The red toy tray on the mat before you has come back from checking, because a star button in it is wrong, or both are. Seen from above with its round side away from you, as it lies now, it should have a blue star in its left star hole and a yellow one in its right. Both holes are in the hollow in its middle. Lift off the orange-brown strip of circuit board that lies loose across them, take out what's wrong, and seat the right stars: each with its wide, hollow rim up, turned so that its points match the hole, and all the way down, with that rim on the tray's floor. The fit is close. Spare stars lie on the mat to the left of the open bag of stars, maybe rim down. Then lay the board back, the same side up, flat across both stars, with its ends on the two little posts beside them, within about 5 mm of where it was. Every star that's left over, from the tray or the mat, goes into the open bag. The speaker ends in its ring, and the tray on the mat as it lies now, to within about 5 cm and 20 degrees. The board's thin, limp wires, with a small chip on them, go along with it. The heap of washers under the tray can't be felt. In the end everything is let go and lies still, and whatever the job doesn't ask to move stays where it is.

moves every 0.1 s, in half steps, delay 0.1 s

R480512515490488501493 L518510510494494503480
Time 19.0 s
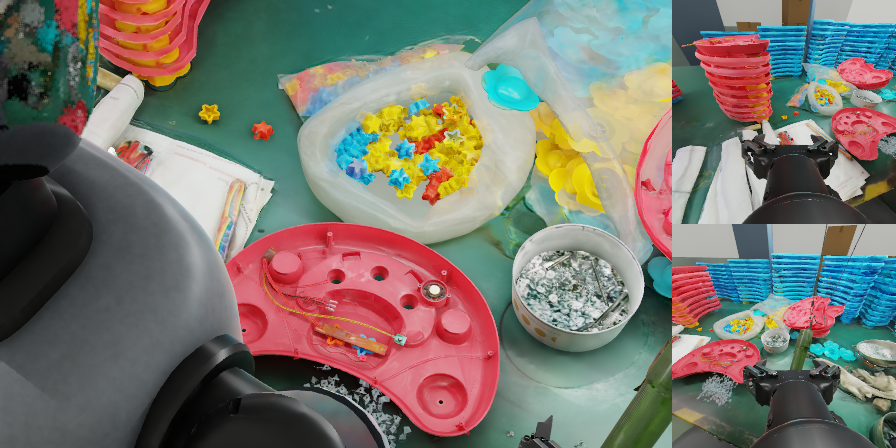C556 R559740354525559577595500469103e479694232 L419744445559561552566500425103e350704322

R462524532478476501493 L537520519489486508481
R454522543476470501488 L554518523489486508467e345414629
R452522543476470501491e642476490 L550530511484490512478e330384680
R451524541476470501487e706404487 L550538511482488513467e380414703
R451526539476468501491 L554540512482486515478e435456705
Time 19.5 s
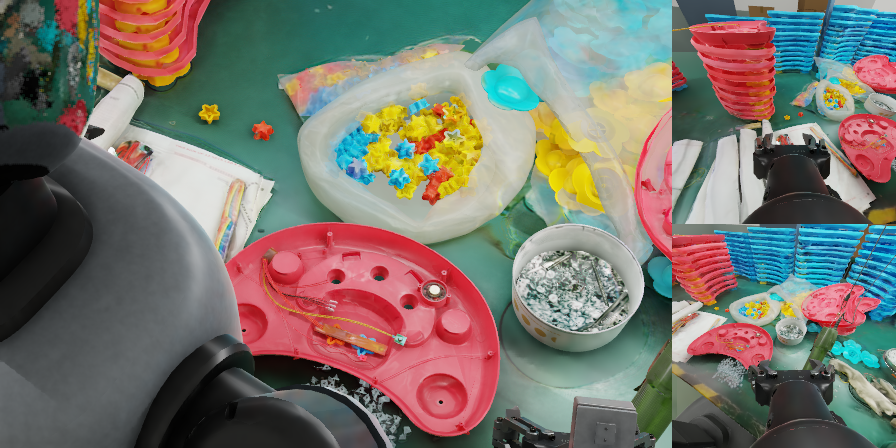C556 R549746363507574567600498492088e507686232 L429749452548570553576497435061e332696346

R450532531472468502488 L561534519484486512474e484496698
R456532529472472502492e703380588 L565528527486486512485
R474522516482480499495 L540514523493492507491
R482516515488484498491 L544510524493492505500e536526596
R477516522486482500492 L550520527487486508500e557538615
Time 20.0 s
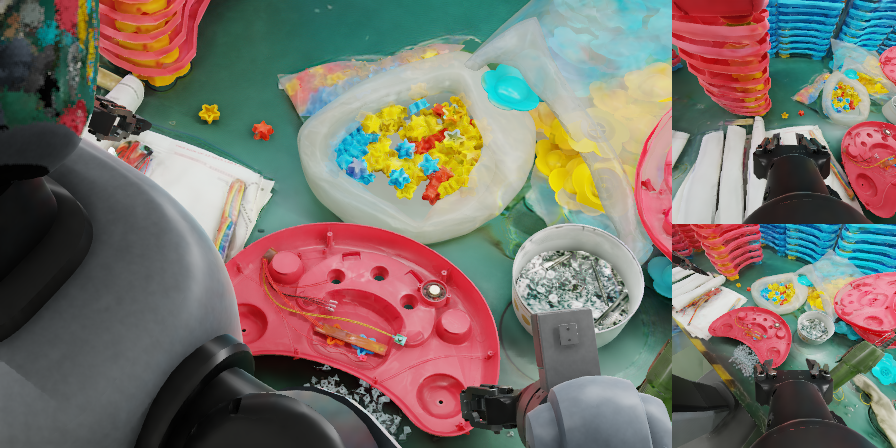C556 R538752370493585551599500514074e551660246 L442756456535581547584495445036e333698383

R477516523486480500494e606394620 L558514538489486510500
R483516521490478497493 L562516538489486508500
R477520520493476497494 L566520535489486508500e594554579
R477520520495476497500 L564520537489486508500e600544575
R487514510498486498500e524454569 L538512525495492505500
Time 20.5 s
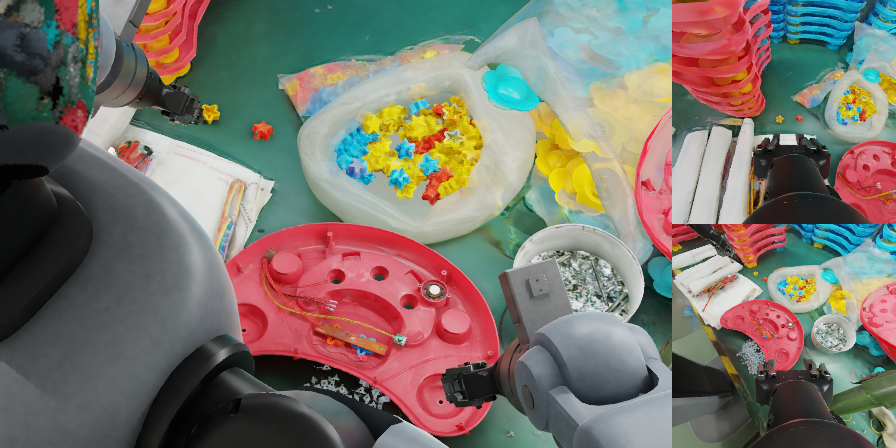C556 R532756376484589542594501534064e569642271 L457761464523588542590497457036e352710405

R485512510498484498493e520456572 L534518523495492505500
R482514517497478496493 L544532526489488508500e572514552
R477516522497474496495 L557538528487486508500e584506563
R477518522495474497493 L548542536491486509500
R477518522495476497494e509476590 L548550527489488508500
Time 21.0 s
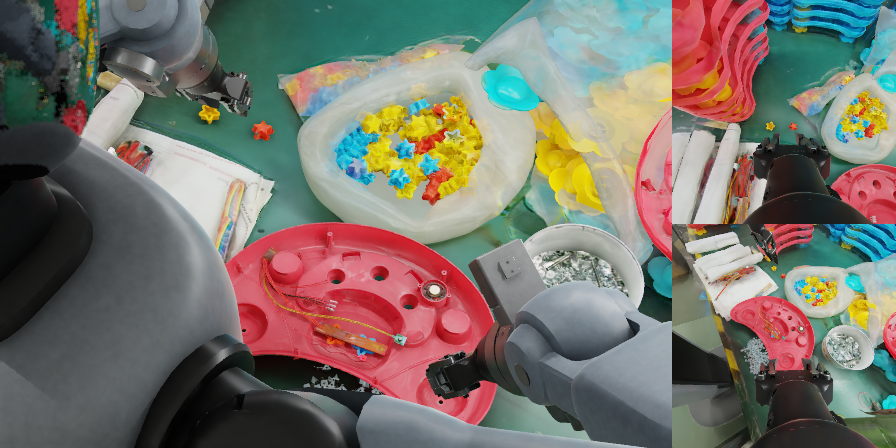C556 R526759380478590537586500551056e574633291 L469768470514592536594499466036e370714416

R477516523497476496495 L542554526489486508500e570498538
R486510512498486498500 L523532517495492505500e532478540
R482514519498480498493 L505510509
R469522525496468499494 L497502505
R465524535495462497490 Le490470528
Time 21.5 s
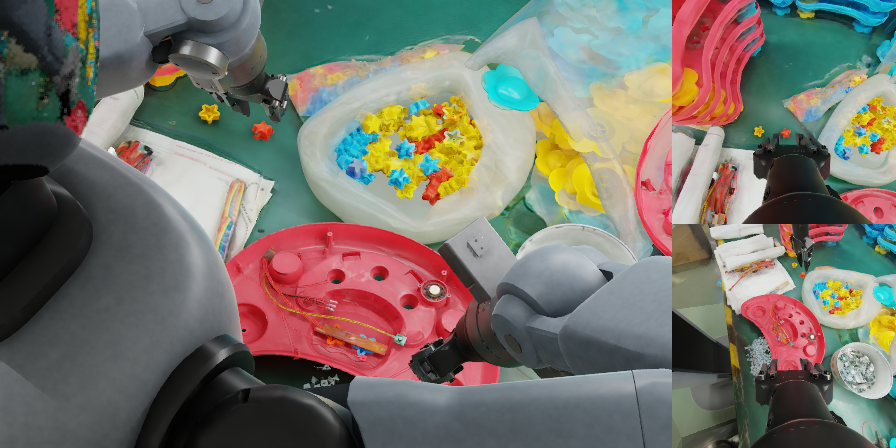C556 R519763386473592529573500569046e575629310 L475775473509594533596501471036e380714423

R467524535497462494493 Le487460536
R481514523499478496495 L497498505
R484514516498482498492
R478516517496478499493 Le492464529
R479514525497478496500 Le492452540
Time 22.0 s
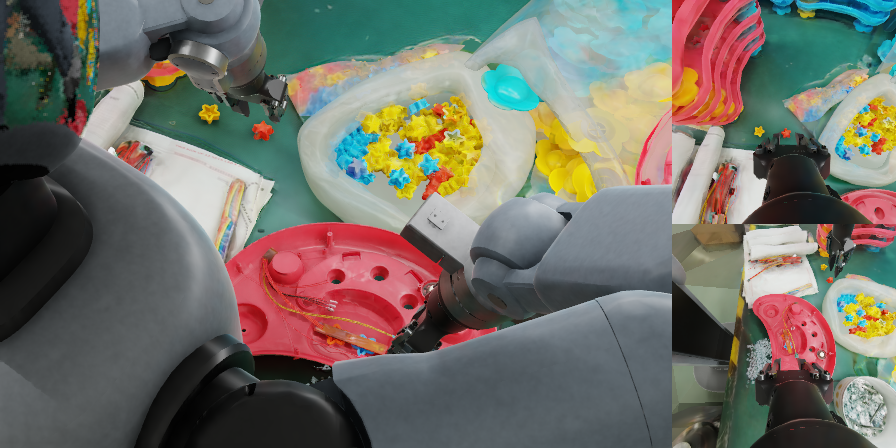C556 R512767392469593519554501584034e572629328 L475776473510594532596500471036e379709426

R490508516500488498500 L497496507
R490506512500490500494
R489508510498488498494 Le494460529
R488508512500488498500 Le493452533
R491506509500490500500 L495498507
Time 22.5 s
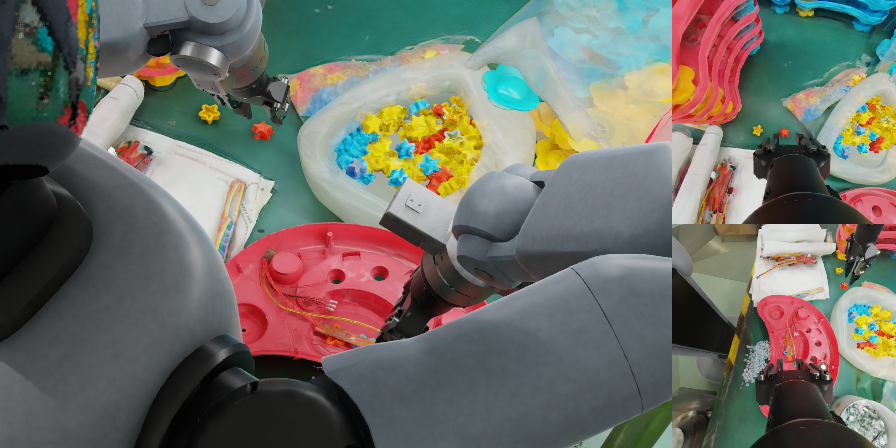C556 R509769395469594515544500590028e569629337 L475775474509594533596501471036e378703432

R491506507498490500500
R494506511500492498500
R491506509500492498500 Le497462525
R493506507500492500500 Le498460527
R495502507 L497496507
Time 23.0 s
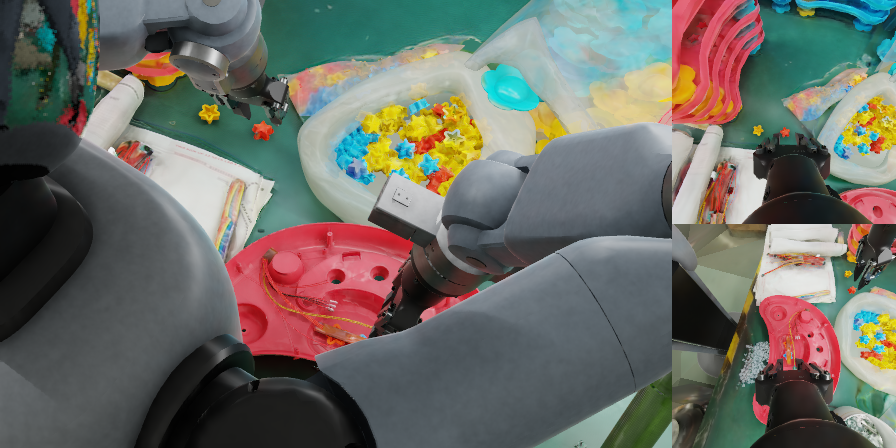C556 R507771397468594512536501593028e567630342 L475775474509594533596501471036e377698435

hold
hold
hold
hold
hold
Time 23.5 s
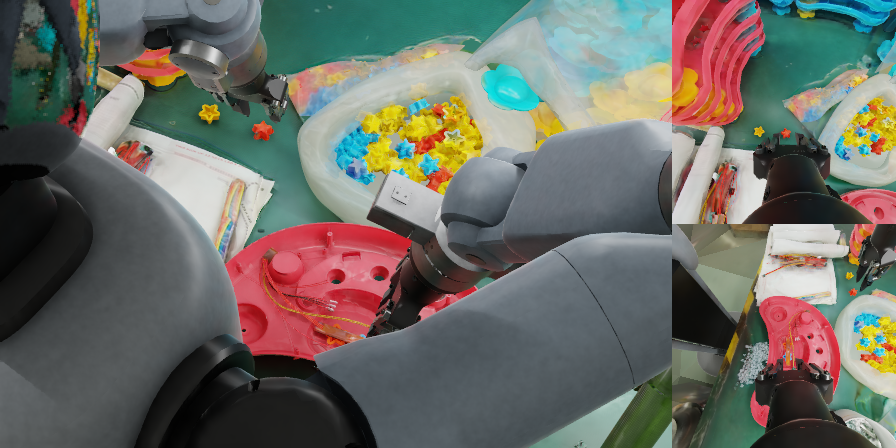C556 R507771397468594512536501593028e567630343 L474775474509594533596501471036e377697436

hold
hold
hold
R486516504498500500495 L498510500498508500500
R477530507498500500495 L496518503498514500500
R477532507 L491518507500514502500
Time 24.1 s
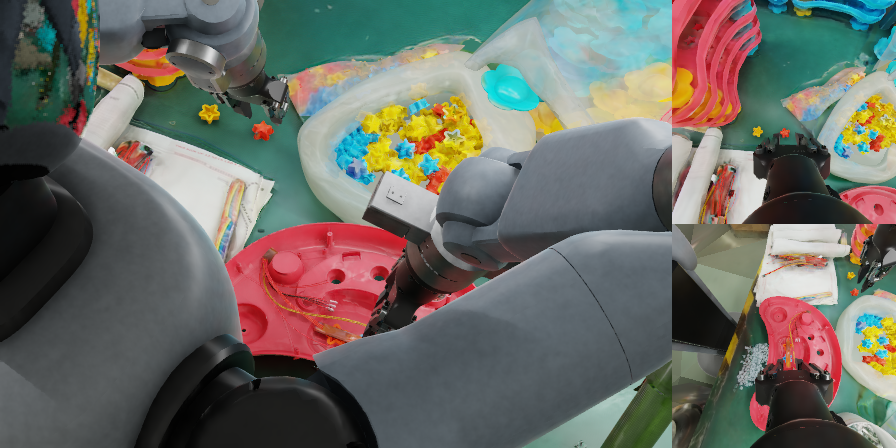C556 R504773398468594511536502593024e566632345 L475777474511594531594500466036e377695436

R488518504 L492512503500510500500e491480509
R490514503 L494512501500508500500e494478511
R491516505 L495510505502506502500
R490518503 L499510504500506502500
R494514503 L499510504500506500500
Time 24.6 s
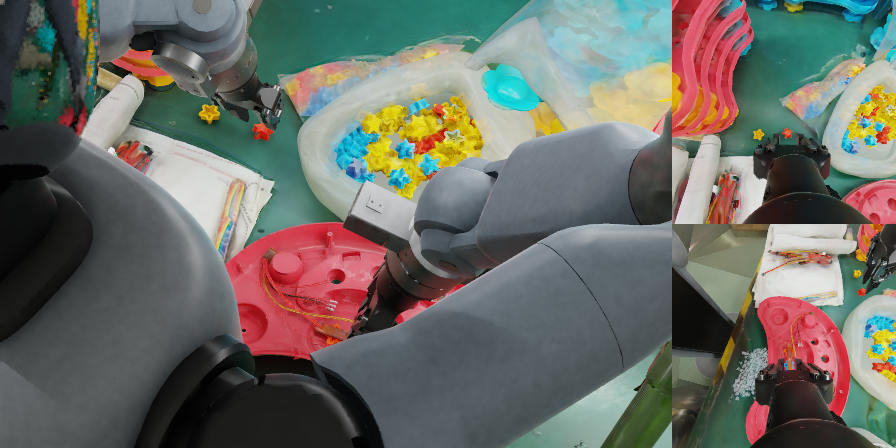C556 R501778399467594511536502593023e565636349 L474780474513594530591500459036e375692437

R496512503 L497506505
R498510502 L494508503e499484510
R500512500 L498510502e504482512
R502512500 L501508506
R502510500 L499506504
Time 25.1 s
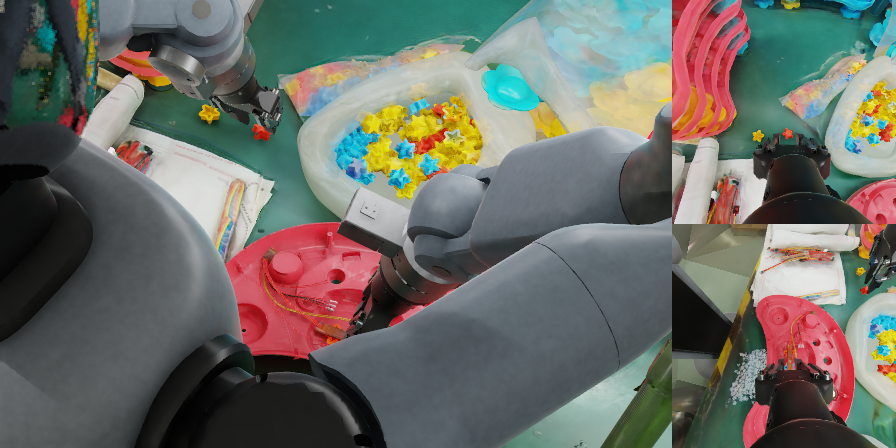C556 R500781399468594510536502593023e565639351 L473781475514594531591500458036e375690438

R502506502500502498495 L500504502500502500495
R502502500500502498495 L502502500500502500495
R502500500500500500492 L500500500500500502492
R502500500500500500492 L500500500500500502492
R502500500500500500492 L502500500500500500492
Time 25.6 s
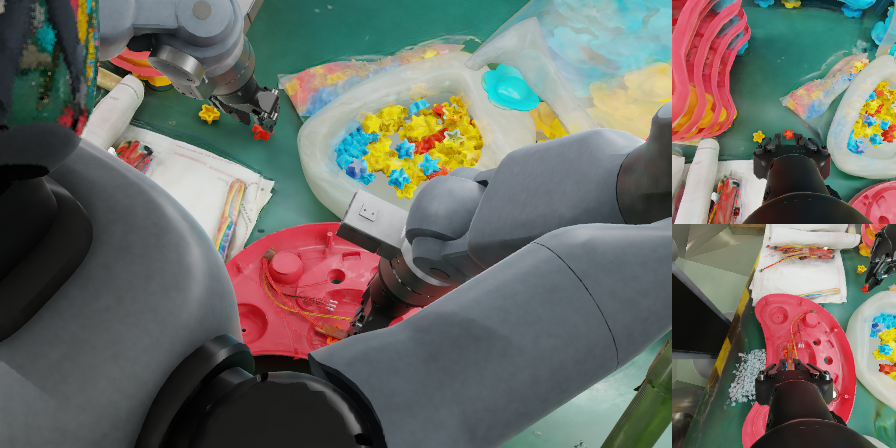C556 R500781399468594511536502593015e565639351 L474782475514594531591500458027e375690439

R502500500500500500494 L500500500500500500492
R502500500500500500495 L500500500500500500492
R502500500500500500495 L500500500500500500492
R502500500500500500495 L500500500500500500492
R500500500500500500506 L500500500500500500492
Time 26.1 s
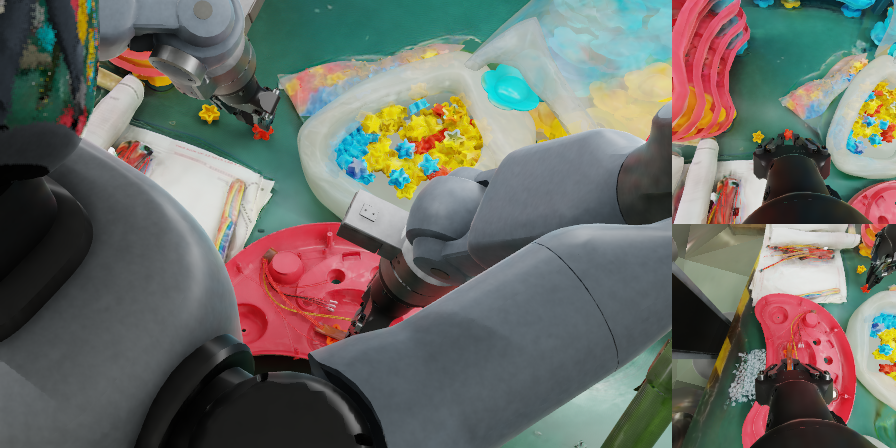C556 R500781399468594511536502593013e565639351 L474782475514594530591500458018e375690439

L500500500500500500495
L500500500500500500495
L500500500500500500506
hold
hold
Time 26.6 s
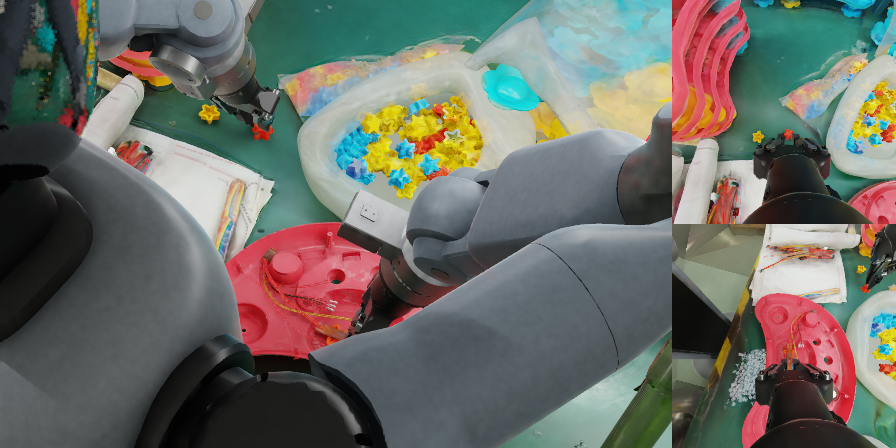C556 R500781399468594511536502593013e565639351 L474782475514594530591500458018e375690439

hold
R500484502 L500486500
R501468504 L500472500
R505472518502494500500 L518450497500502500500
R506486529502486500500 L533438493
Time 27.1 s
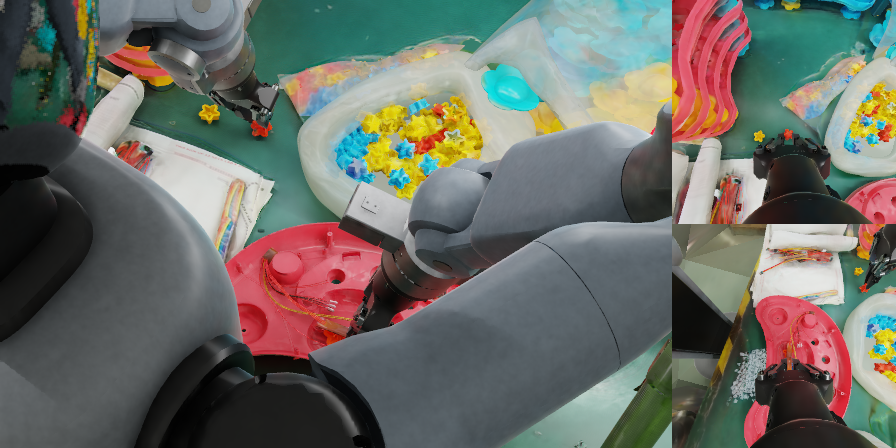C556 R501778400468594510535502594013e564637351 L473777475513595530591501458018e376688440

R510494539502484500500 L547432489502504498500
R509496531502490500500 L531456491e517474518
R511496535502488500500 L533460489500504498500e521470519
R512498541500482500500 L539452488500504500500
R517498550502482500500 L551442489502506498500
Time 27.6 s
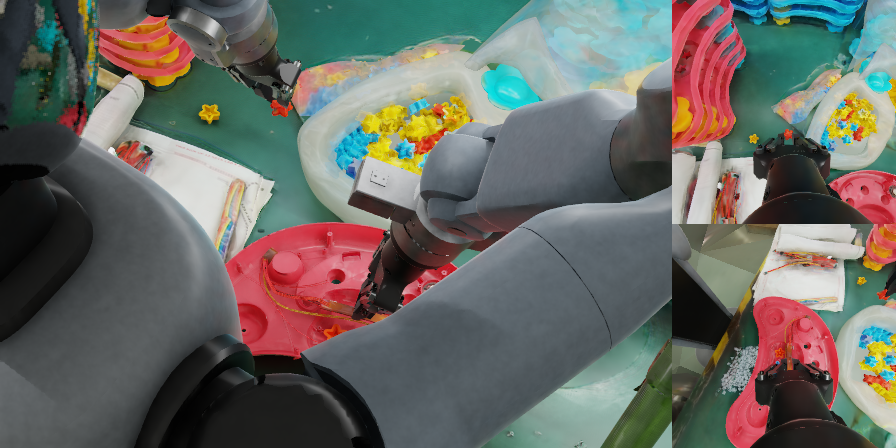C556 R503777407467594505521502598013e561636356 L483765472514594530590501455018e382684444

R512502543502486500500e490516518 L560456483500506498500
R509508531500490500500e495522511 L566468482500504500500e560476522
R503508524500490502500 L564476483500504500500e562468521
R502510516 L561486489502504500500
R501512508 L566496484502504500500
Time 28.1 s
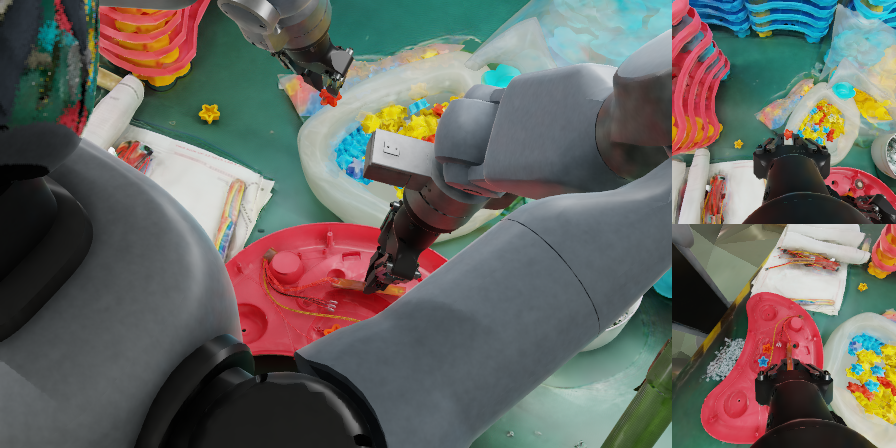C556 R506778415466594502511502599013e559638359 L499757468516594529587500451018e395680448

R496514503 L570500480500504500500
R496510501 L543498492e546472510
R496504501e509514493 L538510495500502500500e542470510
Re511514490 L542516496
L545520488
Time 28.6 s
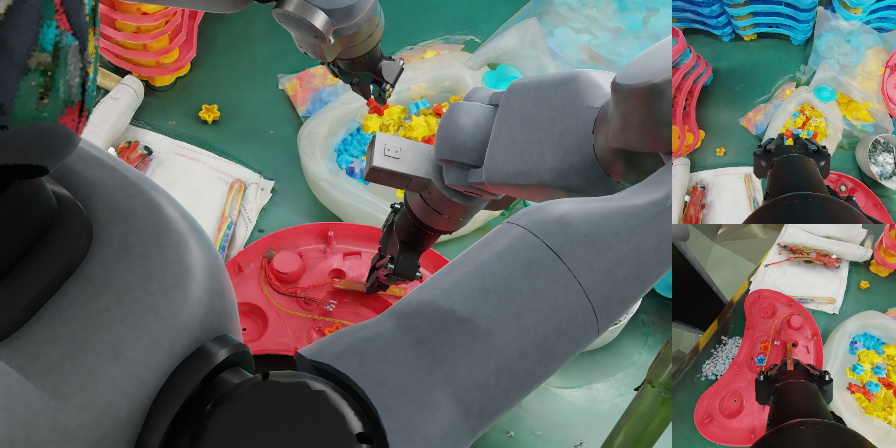C556 R505780415466594502511502599013e559641360 L512759464517594529586500448018e407677449

L535516493500502502500
L523512495e529484502
L514516498e519480503
L507516503
L504518499
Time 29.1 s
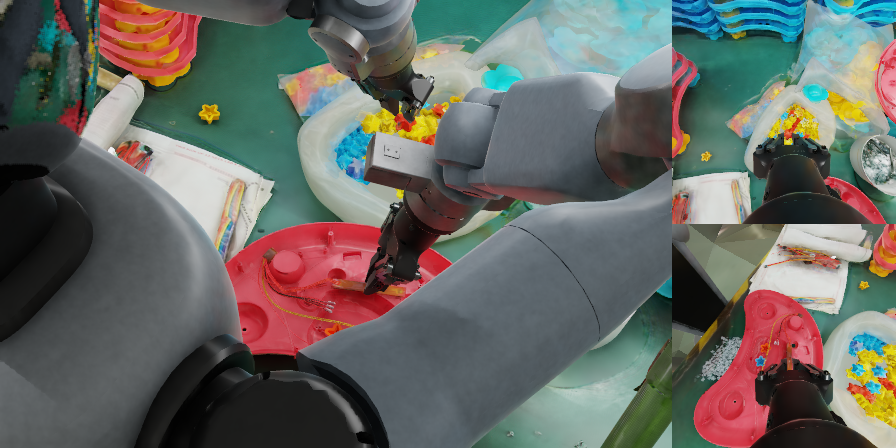C556 R505780415466594502511502599013e560642359 L518763462517594528585501447018e415676448

L506514499
Re507510491 L506514499
Re509510491 L506512499e507490503
L504512497e507488503
L504508499
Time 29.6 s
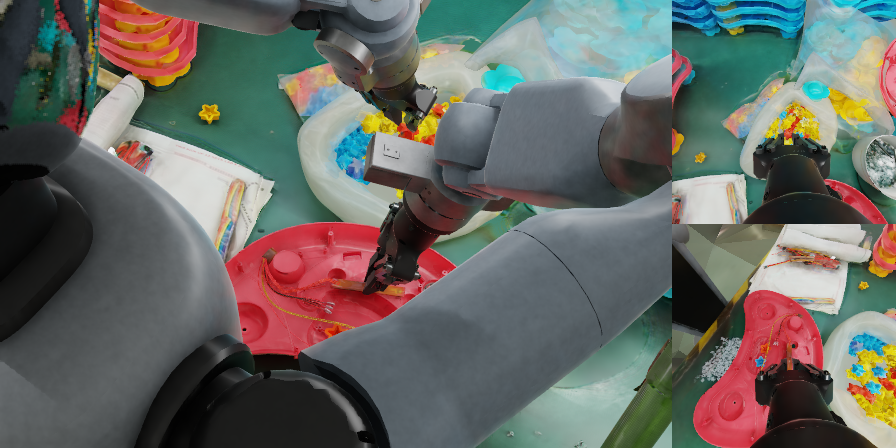C556 R505780415466594502511502599013e560643358 L519766462517594528585501447018e417677448

L504508499
L502504500
hold
hold
hold
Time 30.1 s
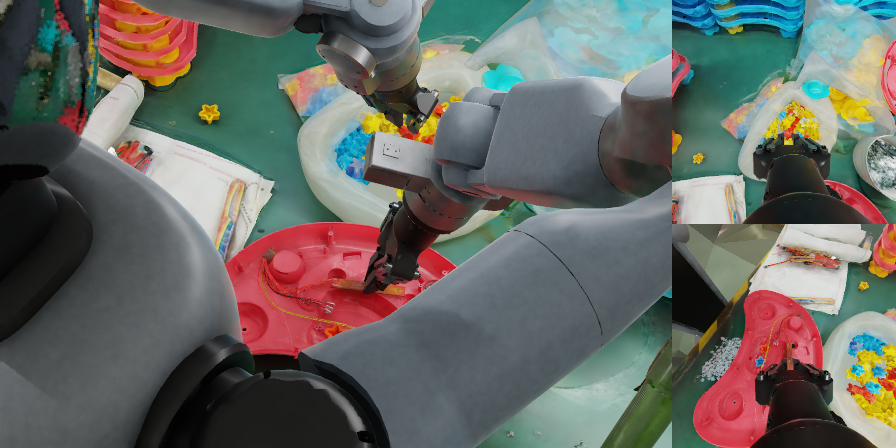C556 R505780415466594502511502599013e561643358 L519767462517594528585501447018e418676448

hold
R500502498500500500514 L502500500502500498508
R500502498500500500506
R500500500 L498500498500500500515
L498500500500500500515
R498484498500506498500 L498500500500500500511
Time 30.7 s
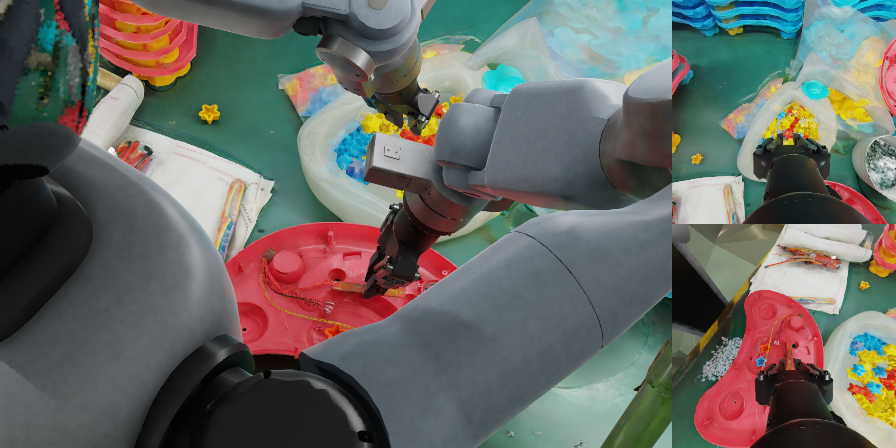C556 R505780415466594502511502599019e561642357 L520767462518594529585500447030e417675448

R497468494500510498500
R490466485498520502510 L496470501e497474508
R487478480498528502510 L494440503e490460512
R487490480498518500507 L499444506
R485492478498516500500 L473480508500496500500
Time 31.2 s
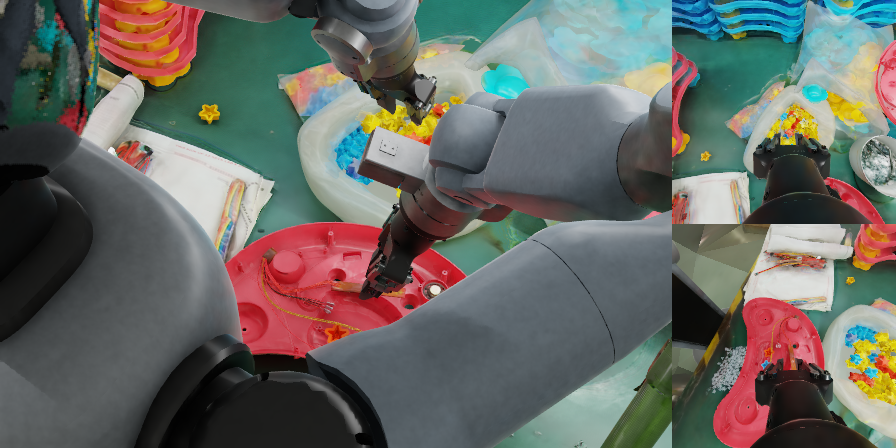C556 R504775411467594506528503596028e564640352 L519759463518594529585500448033e414672450

R484494474498524500500e519510467 L441504512500490500500
R484496470498522502500e520512469 L442508516500490500500
R478498471497518505500 L445512510500492500500
R482498472496520503500 L441512514500490500500
R482498470498522500500 L432516518500490500500
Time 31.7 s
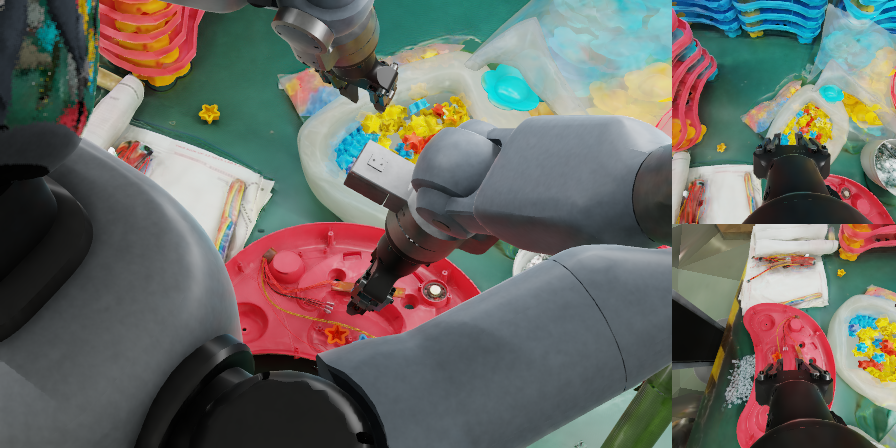C556 R502775406469594512547504588028e568642347 L503761467514594530590501456033e404671451

R485498478498512500500 L461510508
R483504478498512502500e497492505 L458508506500496500500
R487510480498518502500e497494507 L447504512500494498500e451488499
R485512468496520501500 L428506520500492500500e439486495
R489508479498512500500 L459502510
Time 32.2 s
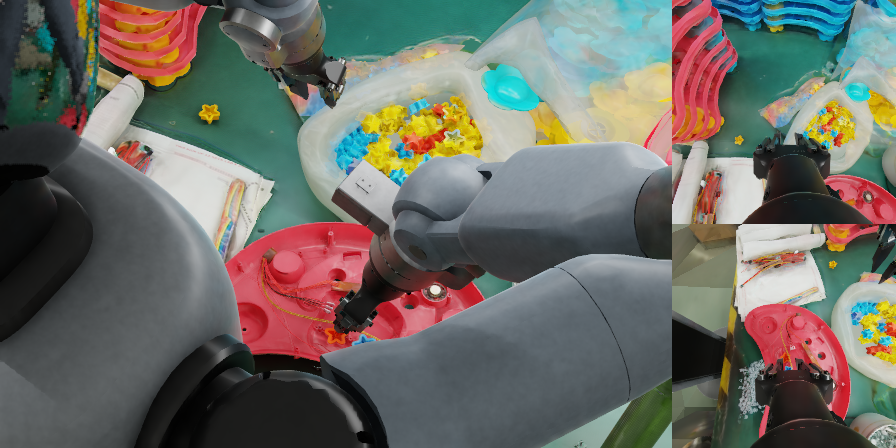C556 R499776401472595515561505579028e568642345 L488763471512594531592501461033e391670450

R490502487e492486513 L461502510500496500500
Re487474522 L445504512500494498500
L428506520500492500500
L459504508
L463512507500496500500
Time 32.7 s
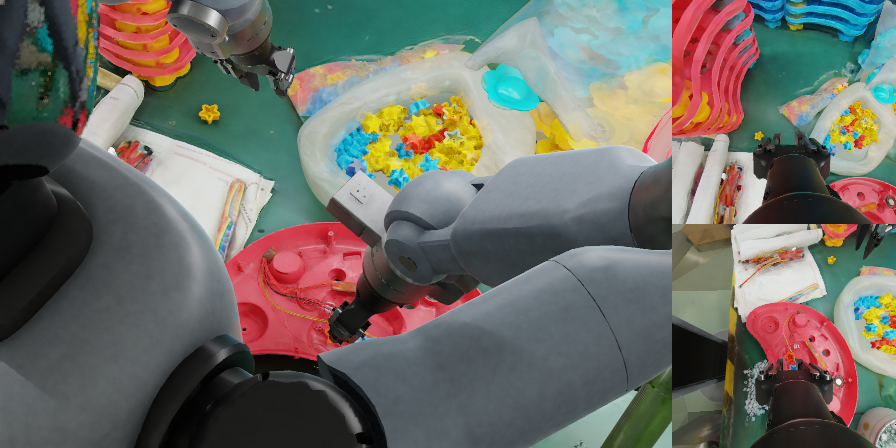C556 R498777399471595515562506578028e567641347 L476764475511594532594501466033e379668448

Re488482518 L449520511500494500500
Re485478520 L436526517500492500500
L465516509
L474518504
L479520505500498500500
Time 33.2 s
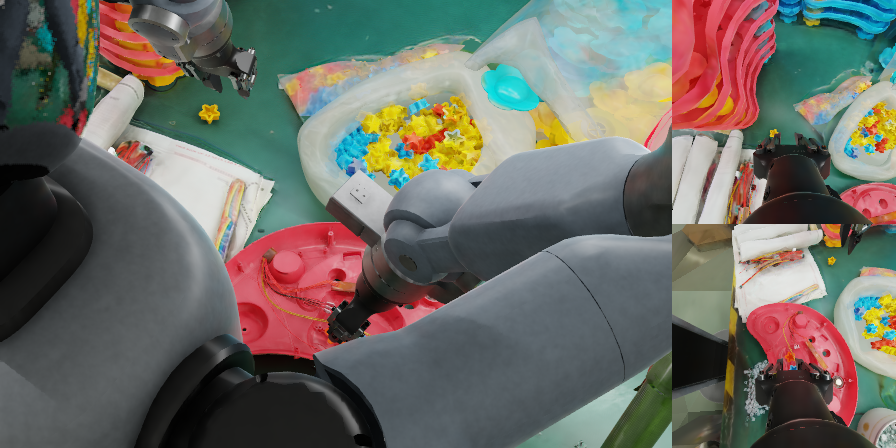C556 R498777399471595515562506579028e566638348 L466768477511594532595500469033e372668445

L471524506e482514490
Re488484516 L481518507500496500500e484514490
Re488484516 L483514507
L489510508
L489508508
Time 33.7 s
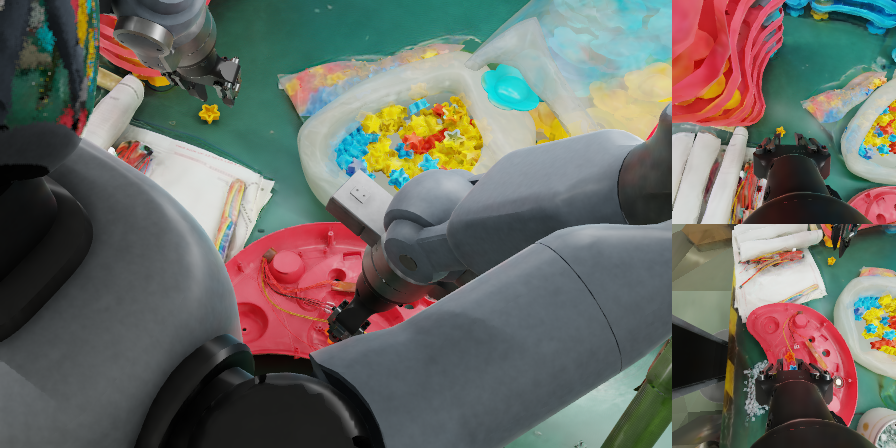C556 R498777399471595515562506579028e565637350 L460773478509594532596500471033e369670443

L491508505
L491508505500498500500
L491508505
L488508504
Re492490511 L492506503
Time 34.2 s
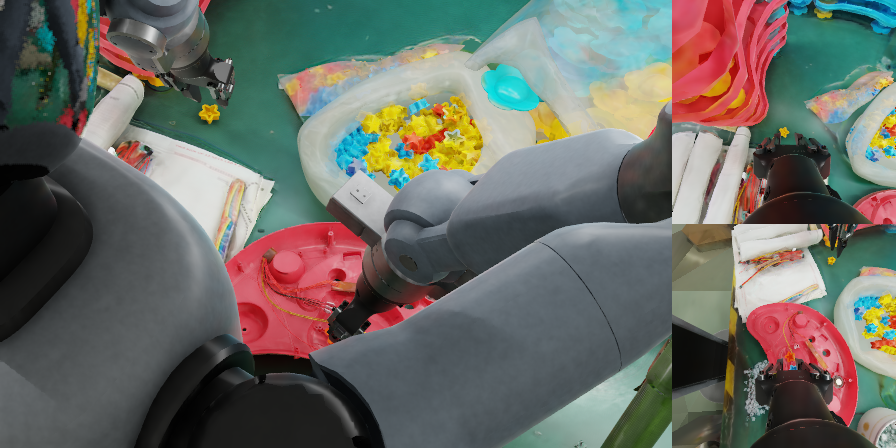C556 R498777399471595515562506578028e565636350 L458775479509594532596500472033e368670443

Re493492509 L496502503
hold
hold
hold
hold
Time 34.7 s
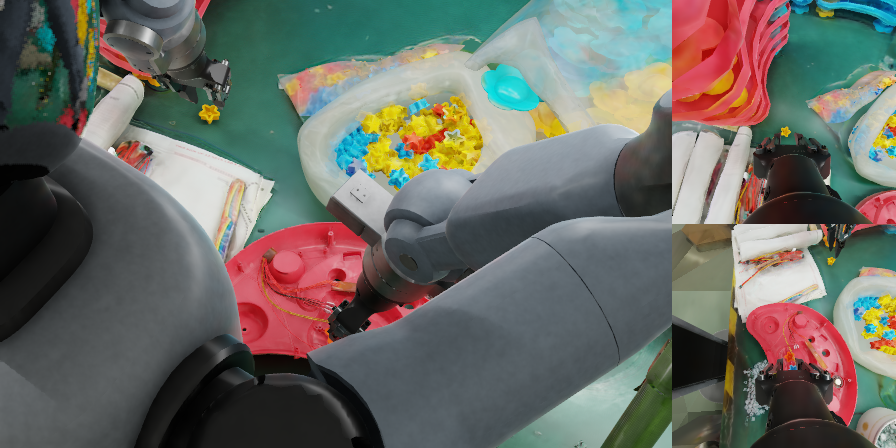C556 R498777399471595515562506578028e564636351 L458775479509594532596500472033e367670443

R496510501
R494516503500502500500
R497518505
R497514505500502500500
R497510505
R497510505
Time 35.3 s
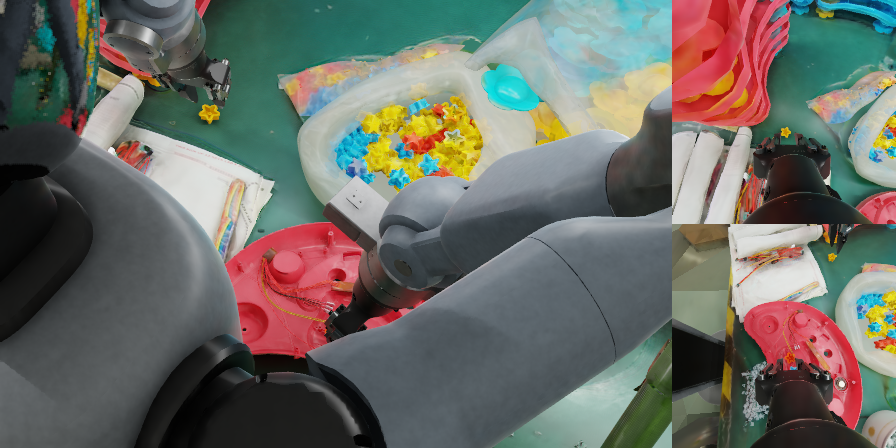C556 R497780399472595515563506578028e564638353 L457775479509594532596500472033e367670443

R497510505
R497512505
R497508505
R498504502500502502495
R498502502500502502495
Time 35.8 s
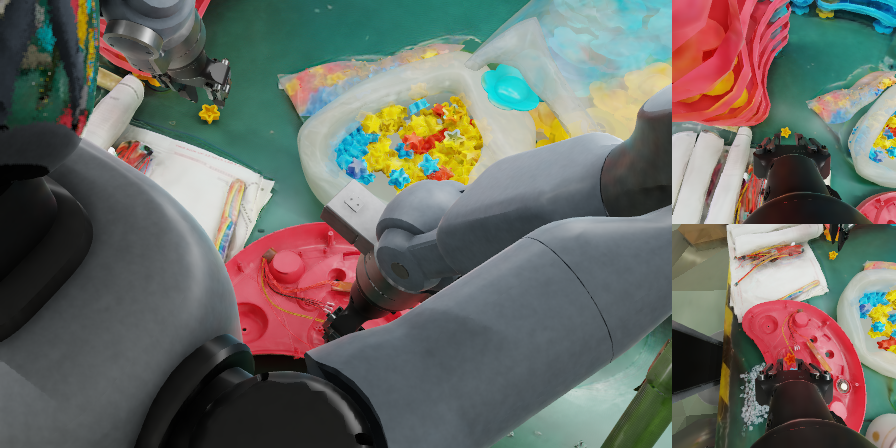C556 R497782400471595515563506578027e563640354 L457775479509594532596500472033e367670443

R498502502500500500492
R498502502500500500492
R498504502500500500492
R498504502500500500492
R498502502500500500495
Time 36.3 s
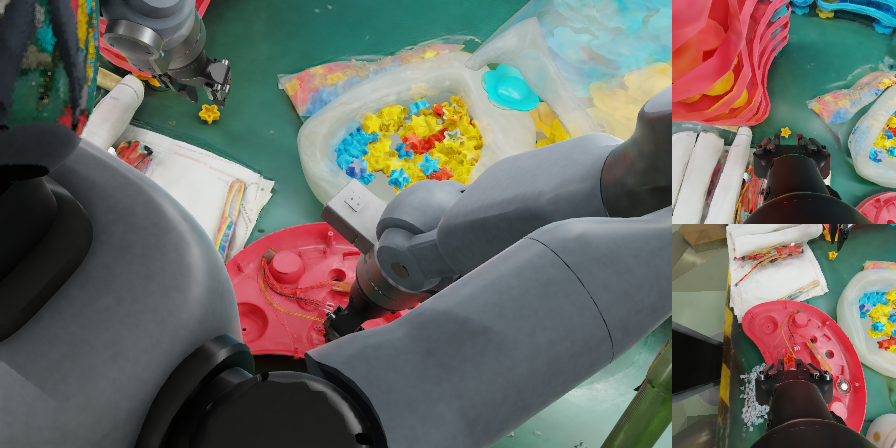C556 R496782400471595515563507577024e563640354 L457775479509594532596500472033e367670443

R498502502500500500495
R498502500500500500506
R498502500
R498502502
R498502502
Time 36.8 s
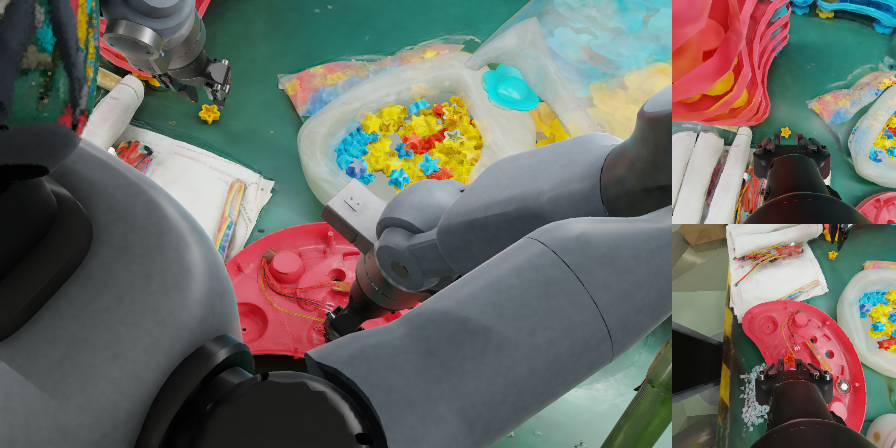C556 R496782400471595515563507577024e563639354 L457775479509594532596500472033e367670443

R498502500
R498502500
R498502502
R498502502
R498502502
R498502500
R498502500
R498502502
R498502502
R498488502
R498476502
R500470502
R500476500
R512472525
R523466547502502500500
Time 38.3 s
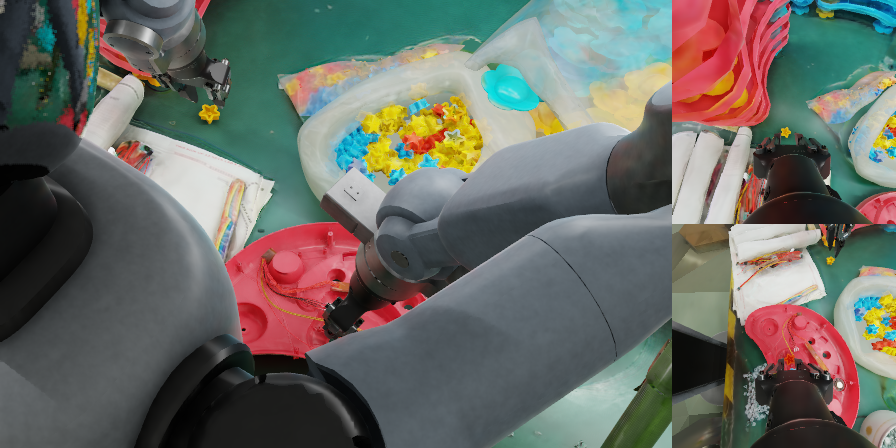C556 R496776400470594514563508577024e563636352 L457775479509594532596500472033e367670443

R536462568506506497500
R522478541
R522476541
R525470549e485472510
R534462570504504497500e484468512
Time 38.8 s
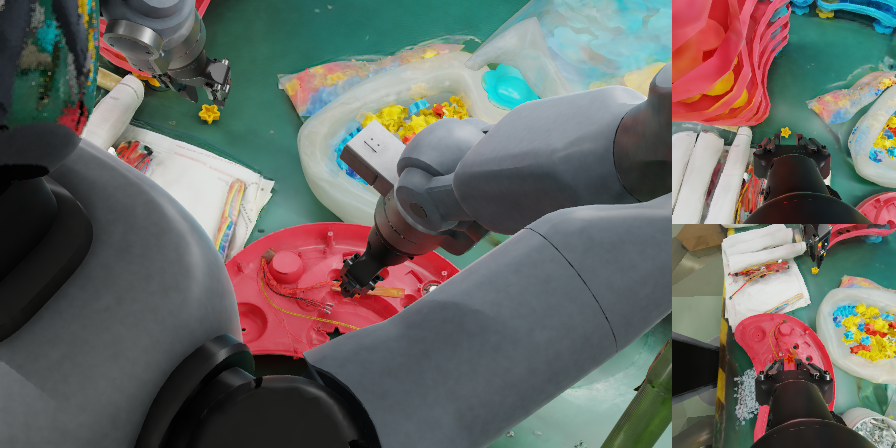C556 R502769413471594516565507576024e562631352 L457775479509594532596500472033e367670443

R525476545
R522480541
R526476551502504500500
R536468570504506497500
R536476568
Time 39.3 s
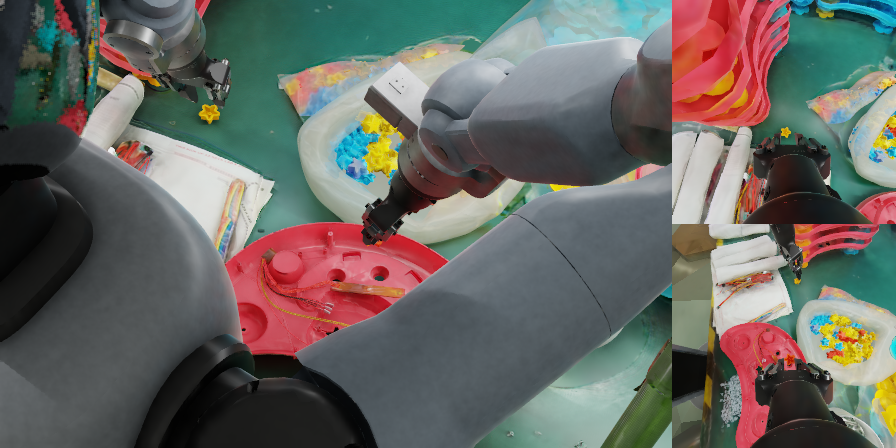C556 R509763425473594519567505574024e559627355 L457775479509594532596500472033e367670443

R537482574504502499500
R539486573504504497500
R536494570
R534496570502504500500
R539500571
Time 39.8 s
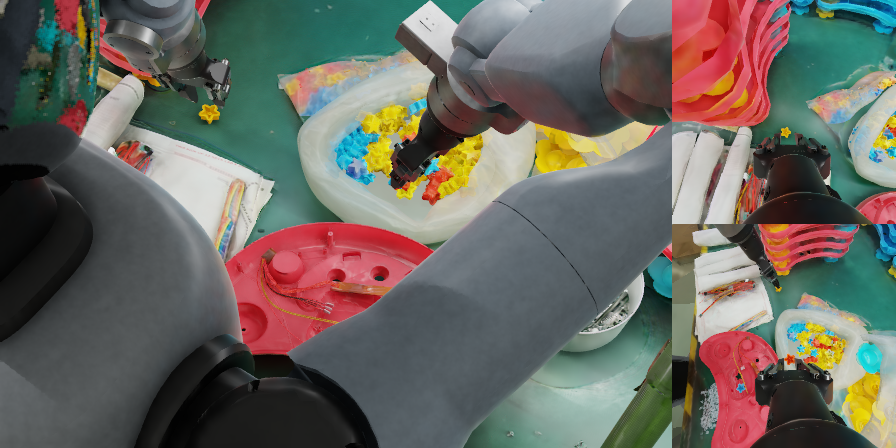C556 R517760442474594520569504573024e556628360 L457775479509594532596500472033e367670443

R525500545
R522506541504502497500
R520514544
R521514546502502500500e494538517
R522510539e499536510
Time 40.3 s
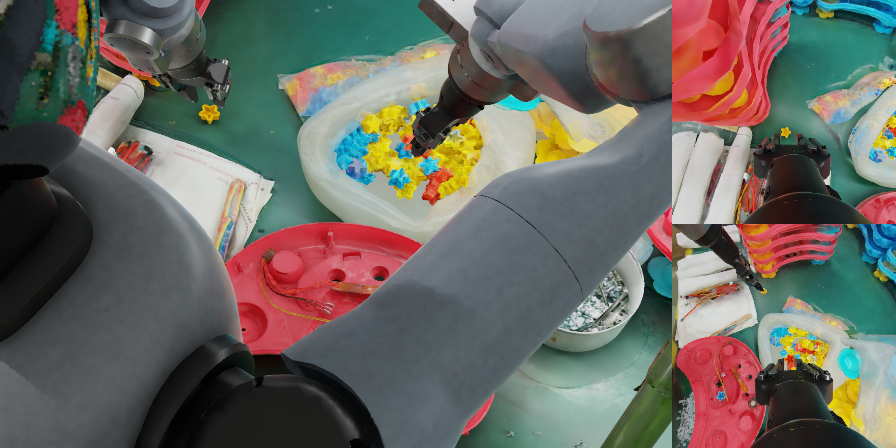C556 R522762453475594522569502572024e553634365 L457775479509594532596500472033e367670443

R516508530
R511512521
R506516513
R503516508
R503514506
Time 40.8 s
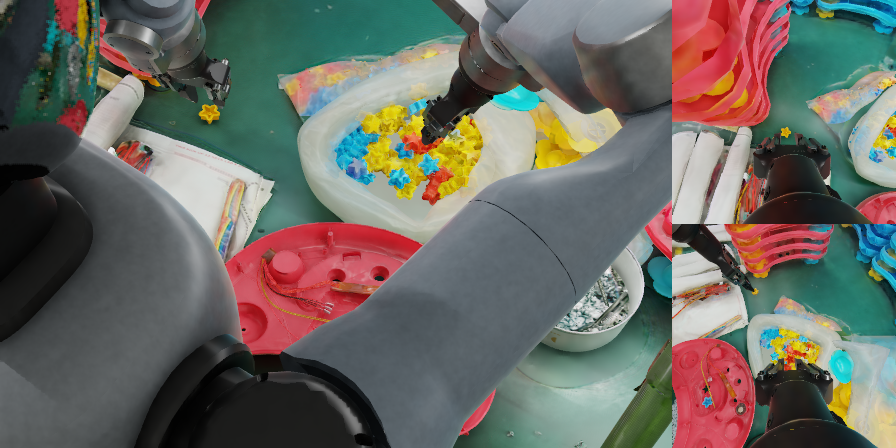C556 R525765457475594523570502571024e552639367 L457775479509594532596500472033e367670443

R503512506500502500500e504520499
R503512506e506522497
R503512506
R505508505
R503504504
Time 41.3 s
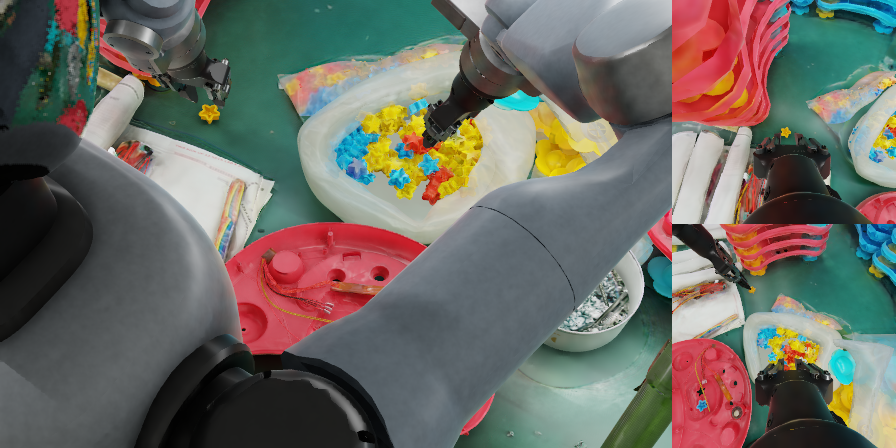C556 R526768458475594523571502570024e552643368 L457775479509594532596500472033e367670443

hold
hold
hold
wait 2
R500500500500500500514
R498498500500500500511
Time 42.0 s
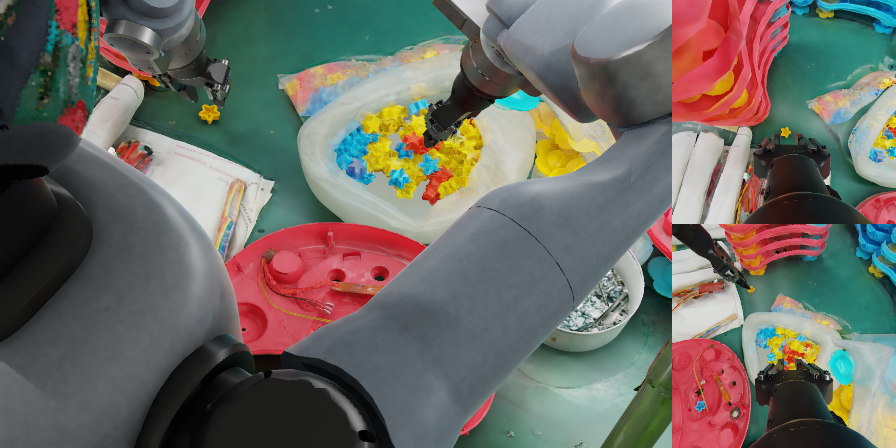C556 R526768459475594523571502571026e552643368 L457775479509594532596500472033e367670443

R500498500500500500507
hold
R497466496
R497432492
R490450469500492500500
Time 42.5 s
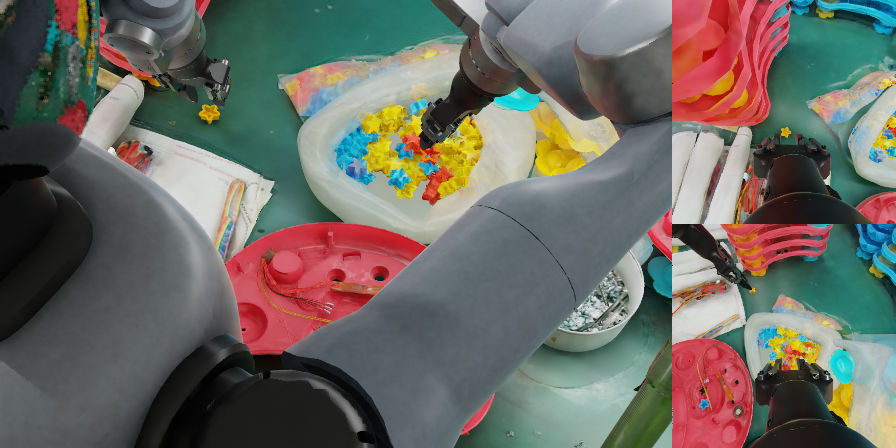C556 R525762458475594523571502571034e554641366 L457775479509594532596500472033e367670443

R480490442500484500500e527482466
R478512434496484501500e526496470
R475510439498486502495
R473510435498486502495
R478512428498486502500
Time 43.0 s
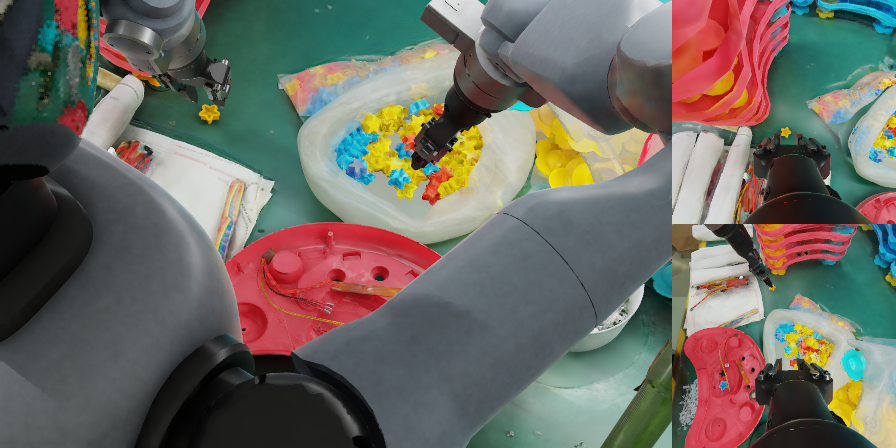C556 R521762443472594518561503579030e558636359 L457775479509594532596500472033e367670443

R486508456498490502500
R485504454498492500500
R482500442500492500500
R477502426498490502500
R483500452498492502500
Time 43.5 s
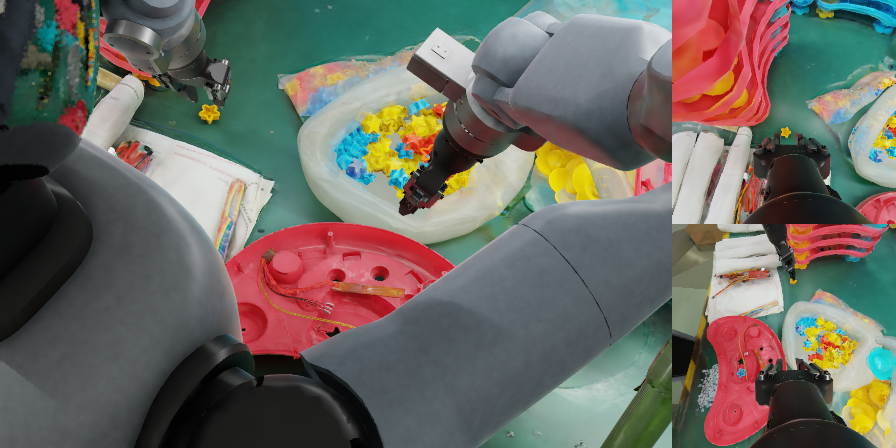C556 R516764429470594514554504584029e562633353 L457775479509594532596500472033e367670443

R483504454500492500500
R482506442500490500500
R477510426498488502500
R486504458500494500500
R486514458498494500500
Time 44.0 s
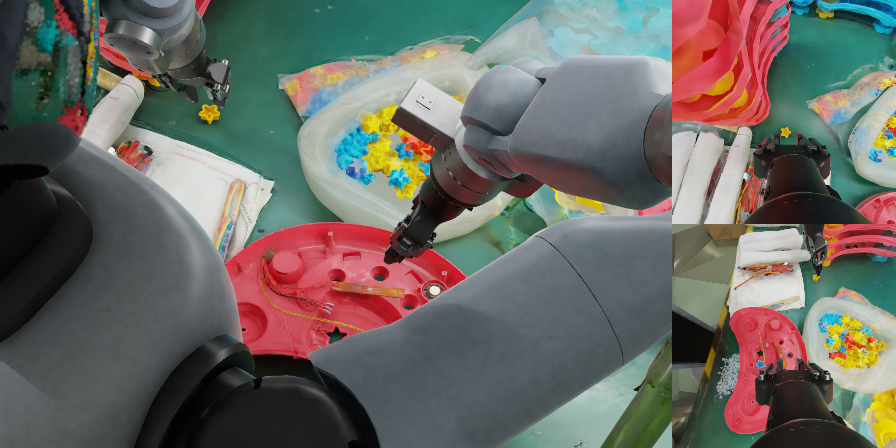C556 R512766416468594511547505588029e565632348 L457775479509594532596500472033e367670443

R482524448498492500500
R481530438498492502500
R484520456498494502500e512514484
R489518465498494500500
R490518469
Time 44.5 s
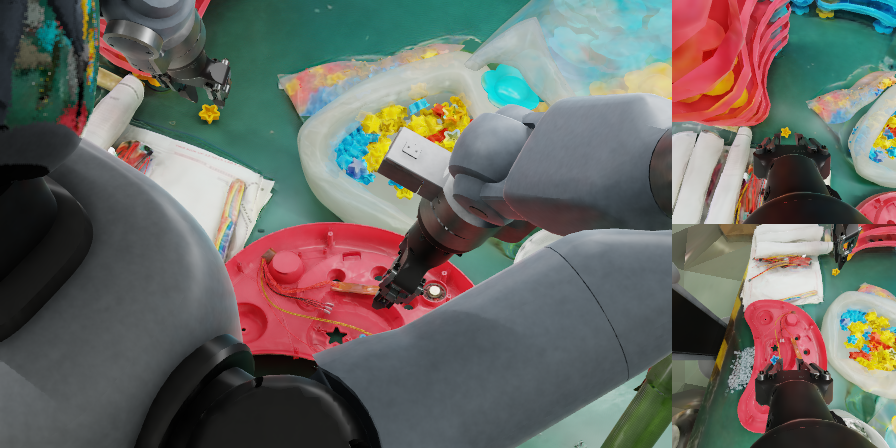C556 R508771405467594509541506591029e567634346 L457775479509594532596500472033e367670443

R490520469500496502500
R492518473
R493514479498498500500
R493510483
R496508486500498500500
